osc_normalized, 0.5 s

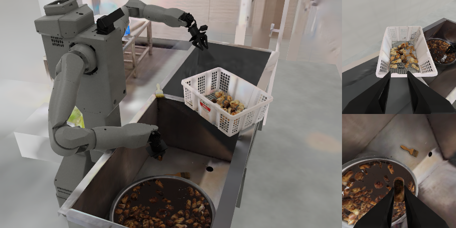R 449 -188 -72, 3 28 -96, 68 70 23, 21. L 511 447 313, 66 -43 -61, -55 -84 -1, 39. Camera 968 -1457 1149, -28 78 -56, 94 34 0

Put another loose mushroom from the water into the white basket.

[0.212, 0.486, 0.546, 0.103, -0.224, 0.060, 0.61, 0.000, 0.000, 0.000, 0.000, 0.000, 0.000, 0.11]
